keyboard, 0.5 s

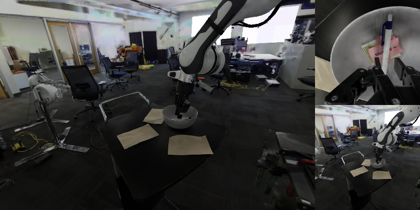R 85 349 634, -21 98 -4, 20 0 -98, 30. Camera 401, -2 42 91, 100 5 0

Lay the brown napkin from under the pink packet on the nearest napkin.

> a66 r48 s31 k1 e20 l2 z10
